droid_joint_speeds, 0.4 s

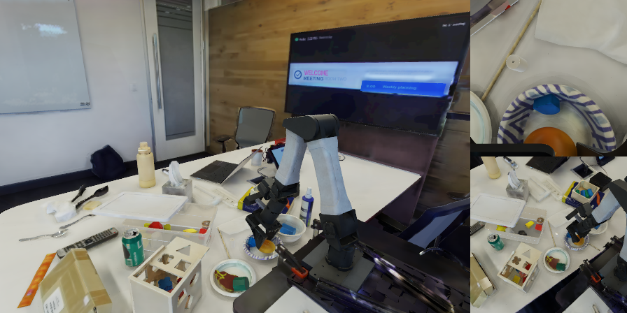R joints -13 116 36 10 -15 -15, 277 -34 49, 37 17 -91, 9 -99 -14, 65. Camera -168 566 649, 68 -66 -33, -69 -73 3

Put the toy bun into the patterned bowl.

[0.00, 0.03, -0.02, 0.06, 0.00, 0.00, 0.00]
